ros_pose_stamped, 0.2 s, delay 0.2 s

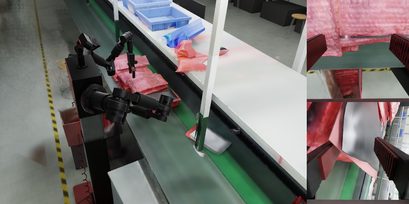R 405 96 96, 72 55 -41, 33 25 91, 52. L 381 452 176, 2 -3 -100, -2 -100 3, 86. Camera -217 -1515 1303, 31 77 -56, 93 -37 0
right_pose: {position: {x: 0.4051, y: 0.0959, z: 0.0959}, orientation: {x: 0.372, y: 0.754, z: 0.485, w: 0.241}}
right_gripper: {position: 0.0518}
left_pose: {position: {x: 0.3813, y: 0.4519, z: 0.1763}, orientation: {x: 1.000, y: -0.008, z: 0.008, w: 0.013}}
left_gripper: {position: 0.0856}

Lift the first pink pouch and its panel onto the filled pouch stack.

right_pose: {position: {x: 0.3956, y: 0.0871, z: 0.0866}, orientation: {x: 0.390, y: 0.784, z: 0.433, w: 0.216}}
right_gripper: {position: 0.0538}
left_pose: {position: {x: 0.3813, y: 0.4518, z: 0.1763}, orientation: {x: 1.000, y: -0.008, z: 0.008, w: 0.012}}
